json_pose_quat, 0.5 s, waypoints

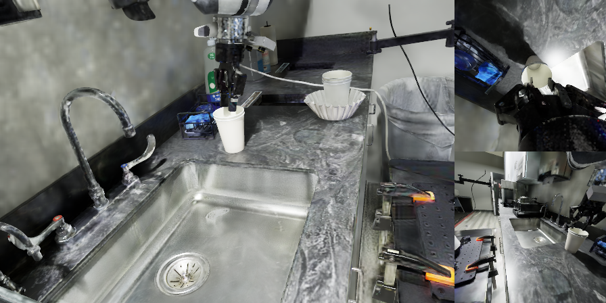R 601 -198 136, 12 18 -98, -77 64 2, 43. Camera 267 525 418, 40 -79 -47, -92 -37 -16
{"arm": {"position": [0.601, -0.198, 0.136], "rotation": [0.095, -0.419, 0.901, 0.057], "gripper": 0.043}}

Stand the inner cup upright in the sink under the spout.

{"arm": {"position": [0.607, -0.202, 0.116], "rotation": [0.097, -0.421, 0.901, 0.046], "gripper": 0.044}}
